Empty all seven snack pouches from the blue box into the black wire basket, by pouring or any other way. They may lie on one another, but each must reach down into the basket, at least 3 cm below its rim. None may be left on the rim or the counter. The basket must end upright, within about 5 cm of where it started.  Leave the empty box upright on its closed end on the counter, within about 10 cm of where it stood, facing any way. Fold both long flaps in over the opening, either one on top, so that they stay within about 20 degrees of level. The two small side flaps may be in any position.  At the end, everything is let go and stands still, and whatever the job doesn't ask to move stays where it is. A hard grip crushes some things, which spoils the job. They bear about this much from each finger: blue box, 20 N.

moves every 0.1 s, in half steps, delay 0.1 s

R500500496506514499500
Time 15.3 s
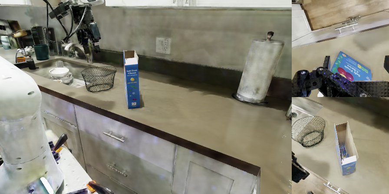C527 R448545428519597487435522572088e387468327

R500502491510526498500
R499502483522552496500
R500502476531572496500
R504502471538584496500
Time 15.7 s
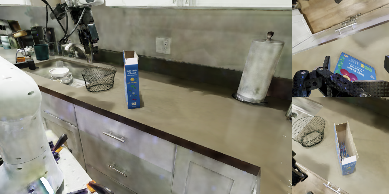C527 R448545428518598489446519582088e386469326

R509500467542590496500
R513500467543592498500
R516502468544594499500
R520502471544594504500
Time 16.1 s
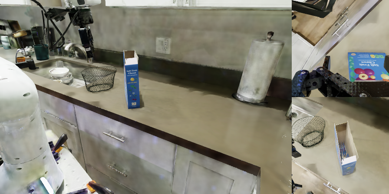C527 R448546425515599499486503599088e377475322

R523504474543594507500
R527504478543594511500
R528504480543594513500
R530502484543592517500
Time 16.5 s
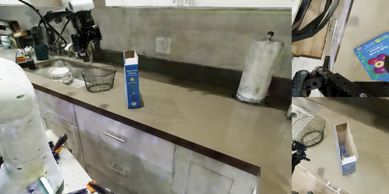C527 R451547422513598512532484593088e368483319

R533502485542592520500
R533502487542592524500
R536504488541590527500
R538504491541590532500
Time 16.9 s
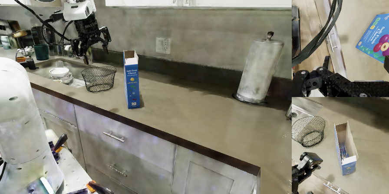C527 R455548420510596526571475565088e361489320

R539506493542588533500
R540506495542588538500
R541506494541586541500e463526544
R566516500553560539500e501484535
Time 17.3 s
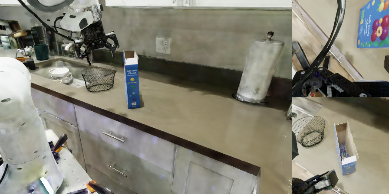C527 R460550420507591540595482524088e357491323

R595528504568536532500
R621554510581512526500
R636582516586496524500
R630604523577492519500e787312556
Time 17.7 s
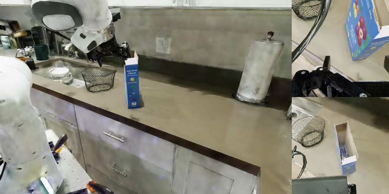C527 R471552421504574567600492503088e363485327

R628620529568490517500e828330588
R611614525548494513500e794374597
R592598521531496510500e750416596
R566568518516498506500
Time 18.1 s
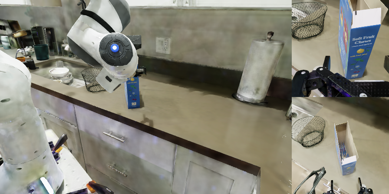C527 R483565422496547588600498505088e393466331

R542532520510498502500
R525502519507498501500
R514486516506498499500
R510480511506500499500
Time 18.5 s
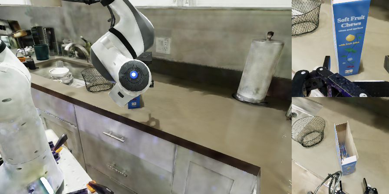C527 R489573424493545589600501507088e411461340

R508482507506500499500
R504486505
R504492503
hold
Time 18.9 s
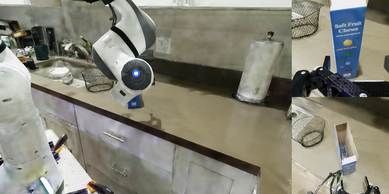C527 R490571425493543590600500507088e412461340

hold
hold
hold
R495512503511498499500
R492522506520496500500
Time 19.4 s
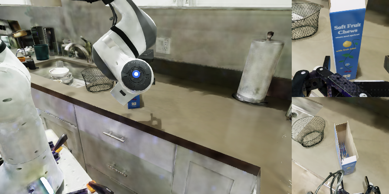C527 R490571425493542591600500507088e413461340

R488542512534492502500
R485560516544488504500
R489568525548486504500
R496572535551486505500
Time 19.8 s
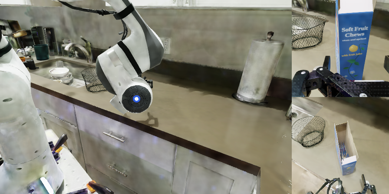C527 R487572427490523597599498511088e424461345

R502562547539488504500
R502552556529488504500
R499538564515492504500
R491522570508492503500
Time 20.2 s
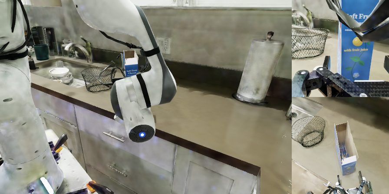C527 R486578433485502599599496515088e447467357

R488510563504494503500
R485502553
R488502532
R490504516
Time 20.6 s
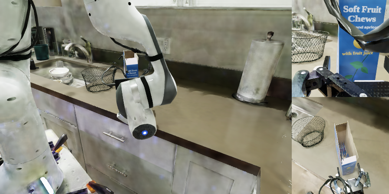C527 R486579442483499599599495516088e452470363

R492508506
R493510503
R493510503
R493510503
R493508503
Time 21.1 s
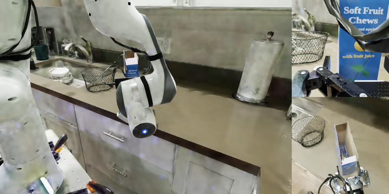C527 R485579443483499599598495517088e451470363

R496508502
R500506500
R504502498
R505500497
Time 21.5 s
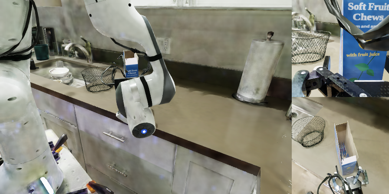C527 R484580443482499598598496518088e452471364

R504498498
hold
hold
hold
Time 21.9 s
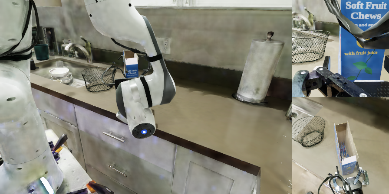C527 R485581443483499599598497517088e452471363

hold
hold
hold
R498498501499500498469
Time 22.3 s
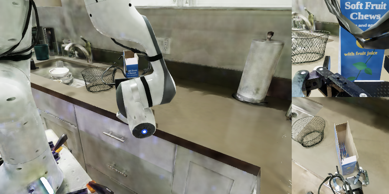C527 R485580443483499598598497517088e452471363

R499498503499500498469
R499498503499500498472
R499496503500500500482
R498496501500500500492
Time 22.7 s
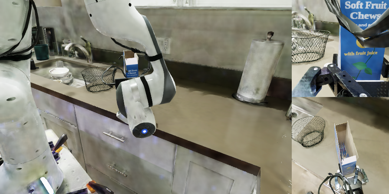C527 R485581443483500598598497517061e452470363

hold
R497488508
R496480515
R493460532
R489442547
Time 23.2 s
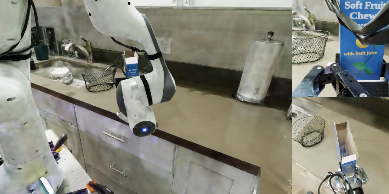C527 R485580444483500598598497517057e450470363

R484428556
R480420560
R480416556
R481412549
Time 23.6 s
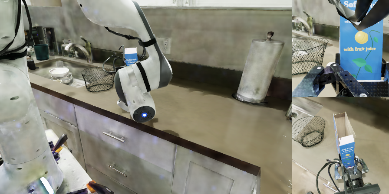C527 R484571453482501598598497518057e443466361

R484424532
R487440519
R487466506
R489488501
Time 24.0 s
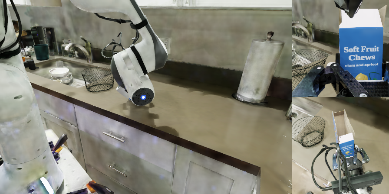C527 R483560458482500598598496518057e434463357

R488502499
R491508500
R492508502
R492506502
